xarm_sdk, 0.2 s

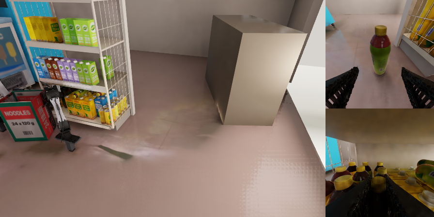R 406 -115 247, 98 -2 21, -2 -100 -2, 30. L 377 323 69, 90 -23 -38, -25 -97 0, 94. Camera -907 -1571 1074, 80 27 -53, 32 -95 0
right.set_servo_cartesian([405.7, -115.5, 247.0, -4.5, -77.7, -176.6])
right.set_gripper_position(269)
left.set_servo_cartesian([377.5, 323.1, 68.9, 180.0, -67.8, -14.5])
left.set_gripper_position(846)

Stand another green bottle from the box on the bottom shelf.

right.set_servo_cartesian([399.7, -116.0, 241.9, 3.2, -78.6, -184.8])
right.set_gripper_position(224)
left.set_servo_cartesian([377.2, 323.0, 68.9, 179.9, -67.8, -14.5])
left.set_gripper_position(850)
